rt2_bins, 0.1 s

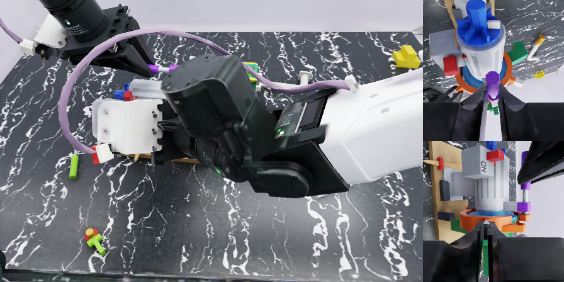R 243 68 157, 68 63 -39, 53 -5 85, 8. L 320 135 184, 22 -27 -94, 96 -8 25, 14. Camera -104 -8 483, 67 5 -74, 6 -100 -2

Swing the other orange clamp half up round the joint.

0 129 128 129 128 129 128 255 128 128 128 128 128 128 255
